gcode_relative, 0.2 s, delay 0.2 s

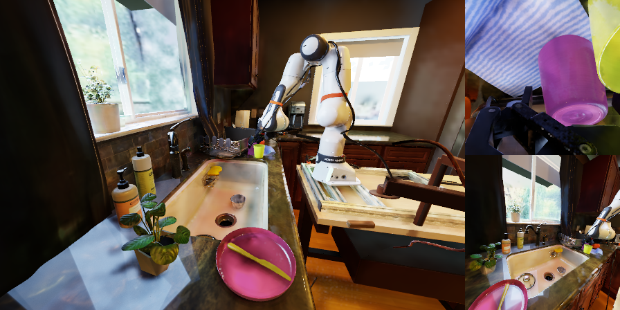R 429 -261 54, 40 -25 -88, 53 85 0, 88. Camera 309 934 377, 21 -93 -31, -97 -22 0

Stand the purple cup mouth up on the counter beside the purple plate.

G91 G1 X-0.8 Y0.6 Z-0.1 A0.1 B-0.7 C-0.5 S48.6
